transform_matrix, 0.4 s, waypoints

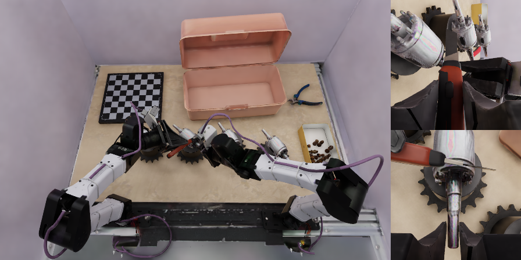R 225 -1 97, 54 57 -62, 74 -67 3, 16. L 243 90 156, 44 -80 -40, -6 -47 88, 31. Camera -145 12 977, 47 3 -88, 2 -100 -3
right matrix: 0.394 0.745 0.539 0.225 0.475 -0.667 0.574 -0.001 0.787 0.029 -0.617 0.097; gripper: 0.016
left matrix: 0.895 -0.057 0.443 0.243 0.368 -0.469 -0.803 0.090 0.254 0.881 -0.399 0.156; gripper: 0.031

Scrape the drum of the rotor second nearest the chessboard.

right gripper: 0.000
left matrix: 0.895 -0.107 0.434 0.224 0.341 -0.463 -0.818 0.084 0.288 0.880 -0.378 0.170; gripper: 0.000
